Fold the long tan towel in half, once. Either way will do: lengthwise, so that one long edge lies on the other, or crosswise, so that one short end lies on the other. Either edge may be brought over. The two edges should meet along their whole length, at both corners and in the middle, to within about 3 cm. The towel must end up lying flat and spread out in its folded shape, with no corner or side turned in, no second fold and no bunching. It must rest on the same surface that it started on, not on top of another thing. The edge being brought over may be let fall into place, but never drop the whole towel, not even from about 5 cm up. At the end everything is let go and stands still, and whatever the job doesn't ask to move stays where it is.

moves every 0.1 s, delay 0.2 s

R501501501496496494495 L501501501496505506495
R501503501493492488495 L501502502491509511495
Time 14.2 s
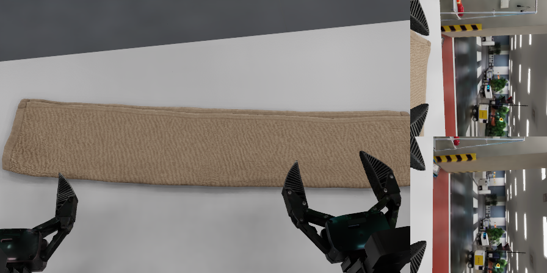C561 R544662335483503599599500517095e563646186 L431677335496504600600500504094e439653186

R505500503493491485492e550495511 L501499503491511514492e451492500
R506503505492492485493e557493517 L502498505491511515494e448491505
R505503506492490484491 L506501507490512515492
R505503508493490485494 L508499509491512514494
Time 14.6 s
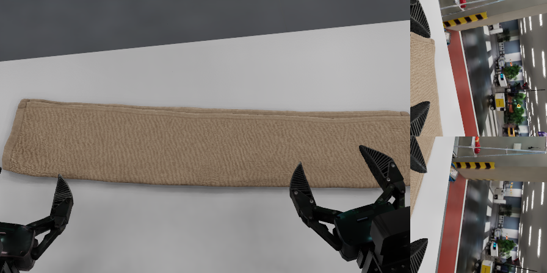C561 R545665336475517596596488527089e574645189 L431678336506516598599515491089e429651187

R510505510493491485492 L507500511491512514492
R511507511493491485494 L507500512491511514494
R512507513493491485492 L507500513491511514492
R513508513492491485494 L509500514491512514494
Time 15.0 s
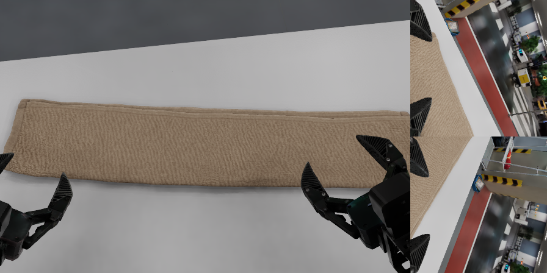C561 R548669338468535588586473542080e590642198 L434681338517534593591531472080e415648193

R514509514492491485492 L508500516491512514491
R513511514493491485494 L508501516491512514493
R514513514493491485492 L508502516491511514491
R514514514492491485494 L508503517491511514494
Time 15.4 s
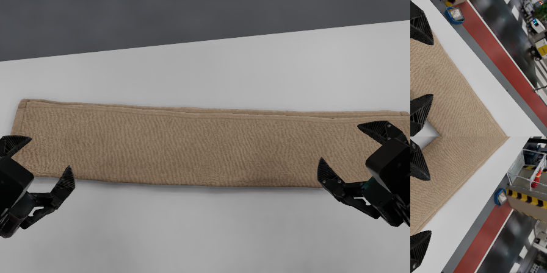C561 R553673343466552578573462557072e602638212 L437683343524551583577542452072e405645207

R514513514492491485491 L508502517491512514492
R514512514492491485494 L506502517491511515494
R514512514491491485491 L506502516491511515492
R514512514492491485494 L508502515491512514494
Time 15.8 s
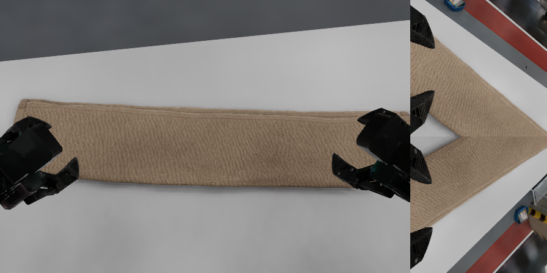C561 R559679347469568566555456571063e610631228 L440685348525567570559548435063e400639223

R513511513492491485492 L505502515491511514492
R510510510492492486494 L504502514492510513494
R507504509496495491500 L504500510495507509500
R505504507496495492494 L503500508495506508494
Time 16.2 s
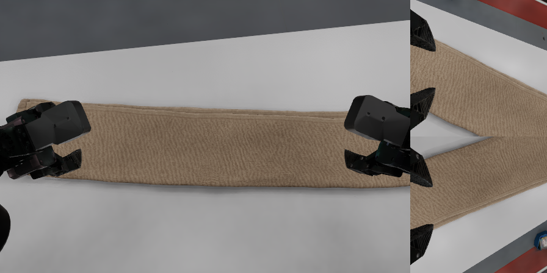C561 R564685351476582553536457583055e614623242 L443688353520580557538547420055e400632239

R506506505495495491495 L503501506494506508495
R505504506496495491500 L504500507495507508500
R503502505497497494500 L502500505497505506500
R503502504496496493495 L501500505496505507495
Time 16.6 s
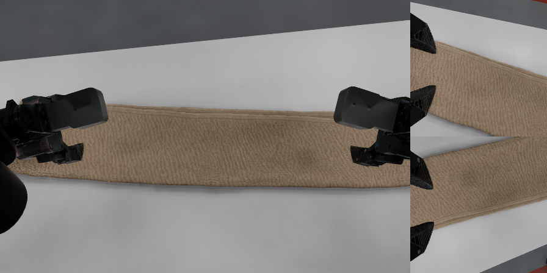C561 R566687353483588545525459588049e612620250 L444688355515586548525544413049e402627249

R504504504494494490495 L502501504493507509495
R503503505495494491500 L503500505494507509500
R502502504494493490494 L501499505493508511494
R503502503492492487495 L500501503491510513495
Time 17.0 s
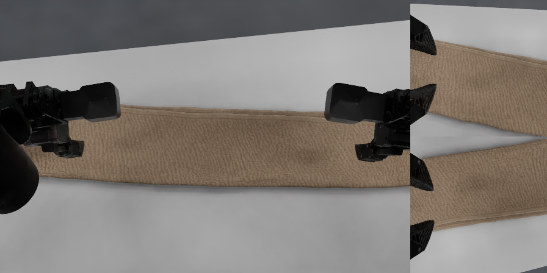C561 R568689354491592538514463592045e610618257 L445689356510591540512539409045e405623256

R500500504496495491500 L501498505495507508500
R499499503500498497500 L500498503499502503500
R500500500
hold
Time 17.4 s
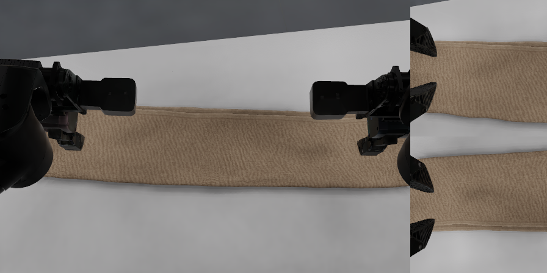C561 R569689355500595531502469595040e607616263 L445689358501595532498532405041e409618262

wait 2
R499506513499500500500 L499506514502500500500
R498513527497500500500 L499512528503500500500
R499516534497501500500 L497514534504500500500
R500508521 L498507521
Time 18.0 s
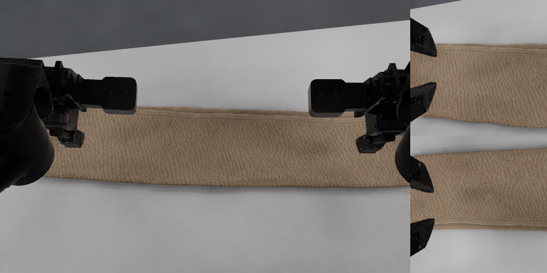C561 R568691359500595530501470595040e605617265 L445691361501594533498533406040e411618264

R501511520498501500500 L497510518502499499500
R500517524497501500500 L499515524504500499500
R500515521 L498514521503499500500
R500513516498501500500 L498513515503499500500
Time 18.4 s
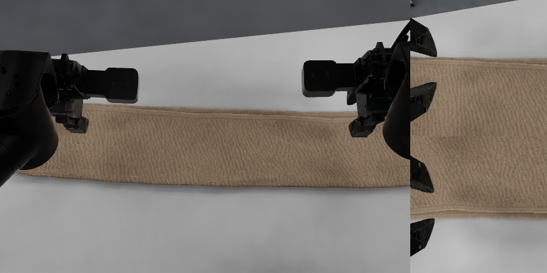C561 R568697368500596526502474596040e596618272 L444696371502593538497538407040e418618267

R500514512497500500500 L499512513504500500500
R500513510 L499513509503500499500
R500510509498501500500 L499512507
R501509506 L499510505502499500500
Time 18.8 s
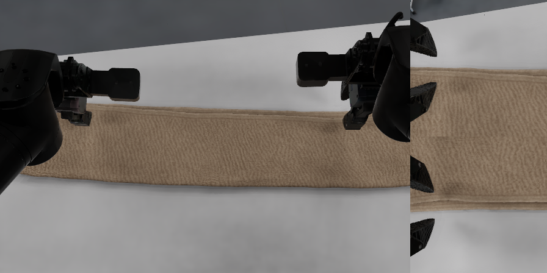C561 R568703374500597523502477597040e586618278 L444701378501590543497543410040e425618270

R500507504 L499506504
R501507502498501500500 L501507502502500500500
R500507502 L500507503
R499507503 L500508502502500500500
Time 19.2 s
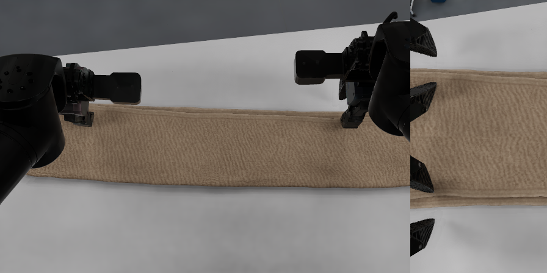C561 R568706377501598521503479598040e581617281 L444704380501589545498545411040e428619271

R500507503498500500500 L500507502
R500505501 L499506500
R500503499 L499504499
R500502498 L499502499
